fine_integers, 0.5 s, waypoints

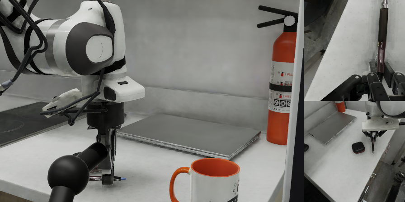R 454 9 23, 1 0 -100, 86 50 1, 14. Camera -117 -449 350, 83 51 -23, 52 -85 0
45424,863,2255,15585,27153,75,1366

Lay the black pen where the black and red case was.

46799,6515,8190,16765,26533,52,37
